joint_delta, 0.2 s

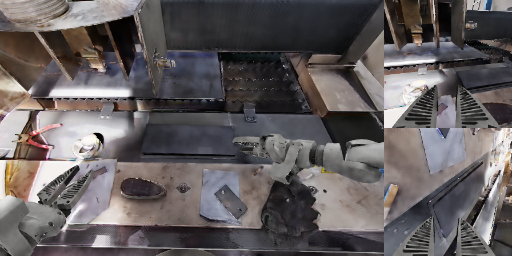R joints 35 -62 -120 -72 -33 34 -14, 632 -203 26, 48 65 -59, 19 58 79, 49. L joints 95 25 -26 -145 -34 33 -7, 478 285 121, 92 -21 -34, -22 -98 0, 39. Camera 279 -31 616, 59 1 -81, 2 -100 0

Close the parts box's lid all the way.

R533452496472487531509499 L500500500500500500500501
